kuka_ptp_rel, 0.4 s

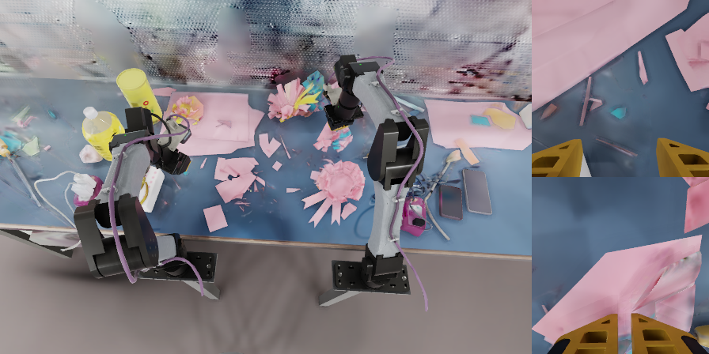R joints 12 127 115 -73 -1 -8, 442 -177 98, 8 4 -100, 34 -94 -1, 4. L joints 15 74 50 -44 15 39, 284 302 110, 42 -16 -89, -43 -90 -4, 45. Camera -158 22 876, 46 2 -89, 6 -100 1

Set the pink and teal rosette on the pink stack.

R: PTP_REL {A1 14.66, A2 0.86, A3 -3.01, A4 6.10, A5 4.28, A6 26.93}
R: GRIP(1.7)
L: PTP_REL {A1 -16.88, A2 -2.79, A3 -15.38, A4 36.83, A5 10.07, A6 -11.23}
L: GRIP(84.4)
